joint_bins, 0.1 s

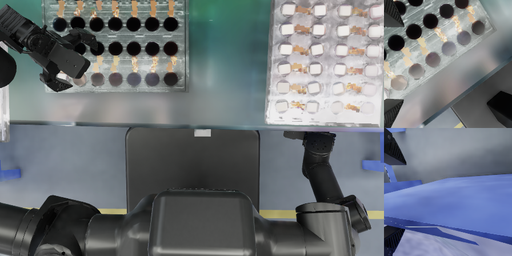R joints 18 -29 18 -60 61 24 21, 185 -525 -321, 25 -45 -86, 95 -3 30, 93. L joints 69 103 59 -112 13 -3 -78, 342 290 127, -15 -20 -97, -81 58 1, 108. Camera 276 7 1070, -10 0 -100, 1 -100 0

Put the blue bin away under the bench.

128 128 128 129 128 128 127 255 128 128 128 128 128 128 128 254
